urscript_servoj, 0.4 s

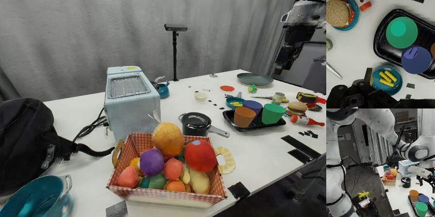R joints -21 11 2 -129 -3 141 -12, 512 -178 230, 0 -2 -100, 8 100 -2, 88. Camera 398 525 403, 67 -52 -53, -63 -78 -3
servoj([-0.3661, 0.1887, 0.0367, -2.2484, -0.0521, 2.4655, -0.2010])
rq_move(0)

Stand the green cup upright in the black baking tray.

servoj([-0.3659, 0.1181, 0.0429, -2.2117, -0.0136, 2.3492, -0.1493])
